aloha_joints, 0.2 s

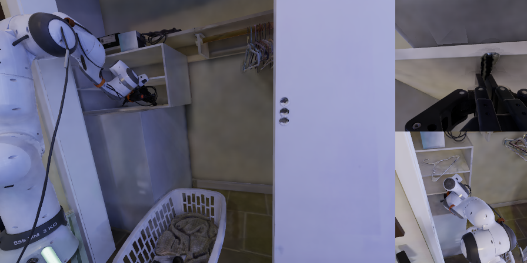R joints -5 7 37 -109 -40 158 44, 640 382 837, 70 23 -68, -32 95 -1, 8. Camera 81 -621 849, 67 71 -21, 71 -70 -10
[-0.081, 0.122, 0.647, -1.907, -0.703, 2.753, 0.773, 0.09]

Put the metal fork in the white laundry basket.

[-0.067, 0.160, 0.642, -1.879, -0.713, 2.754, 0.768, 0.00]
